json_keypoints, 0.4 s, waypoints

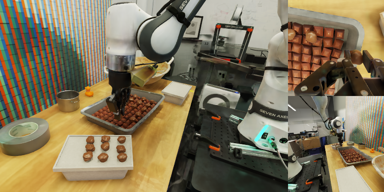R 478 259 96, -1 0 -100, -11 99 1, 23. Camera 213 680 414, 35 -83 -43, -90 -43 9
{"arm": {"points": [479.9, 258.4, 216.5, 480.6, 237.7, 96.4, 476.1, 280.1, 96.6]}}

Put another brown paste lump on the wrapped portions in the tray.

{"arm": {"points": [473.7, 218.8, 197.4, 474.9, 198.1, 77.4, 471.1, 240.1, 77.5]}}
